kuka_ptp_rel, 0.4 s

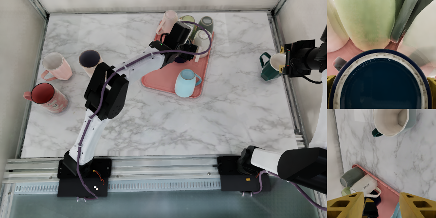R joints -20 78 83 -65 -12 68, 316 -388 248, 53 1 -85, -85 -6 -53, 37. L joints -40 139 112 -17 -10 -8, 507 -87 72, 66 -33 -68, -46 -89 -1, 86. Camera -34 7 810, 32 -1 -95, -2 -100 0

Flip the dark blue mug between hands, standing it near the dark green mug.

R: PTP_REL {A1 7.49, A2 -19.01, A3 -18.55, A4 24.98, A5 -10.32, A6 8.91}
R: GRIP(37.8)
L: PTP_REL {A1 3.59, A2 -9.55, A3 10.94, A4 -22.48, A5 21.24, A6 -15.26}
L: GRIP(44.6)
